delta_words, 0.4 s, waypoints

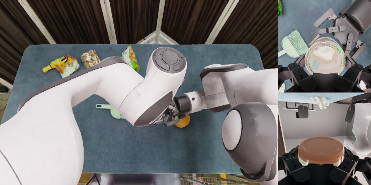R 52 666 187, -96 -10 -26, 27 0 -96, 81. L 58 611 188, -1 100 0, 85 1 -53, 81. Camera 826, 0 93 38, 100 0 0

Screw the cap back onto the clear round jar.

R right 0 tipaway 0 close 40 L right 2 down 16 away 2 cw 10 close 40
